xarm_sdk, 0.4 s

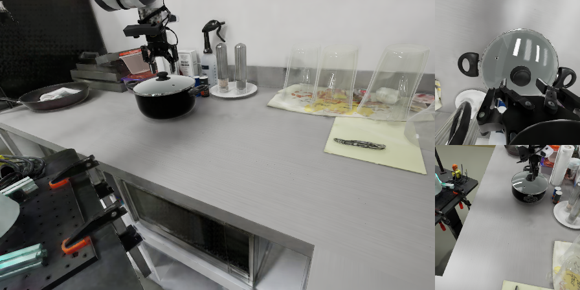R 567 356 151, -2 0 -100, -56 83 1, 80. Camera 192 -449 350, 51 67 -54, 76 -64 -8
arm.set_servo_cartesian([567.3, 355.7, 151.2, 179.3, -0.9, -146.1])
arm.set_gripper_position(771)

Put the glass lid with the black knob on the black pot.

arm.set_servo_cartesian([561.5, 353.2, 246.5, 179.2, -1.6, -146.4])
arm.set_gripper_position(775)
